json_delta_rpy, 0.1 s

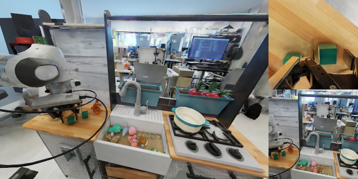R 598 69 183, -2 -1 -100, -61 79 1, 52. Camera 328 -305 528, 89 15 -43, 18 -98 5

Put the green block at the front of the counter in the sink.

{"arm": {"rotation": {"roll": 0.1, "pitch": -0.1, "yaw": -0.1}, "grip": 0.14}}
